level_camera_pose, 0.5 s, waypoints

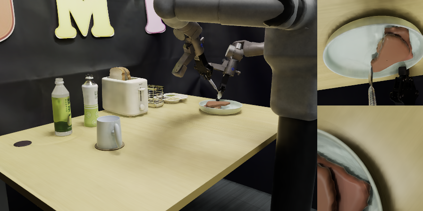R 304 344 1527, -35 91 -23, 6 27 96, 5. L 215 198 1325, 39 81 43, -66 -7 74, 10. Camera 377, 0 24 97, 100 1 0
R576586632465591477506527596005 L554550581539581543434493574010

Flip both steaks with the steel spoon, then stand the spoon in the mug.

R576586632465591477506527596020 L546546571527586543423492563000
